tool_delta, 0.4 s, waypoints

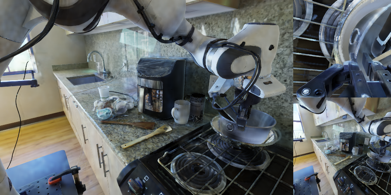R 347 290 480, 15 97 17, 61 -23 76, 17. Camera 443, 0 34 94, 100 1 0

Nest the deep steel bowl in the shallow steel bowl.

R507495497500501499521
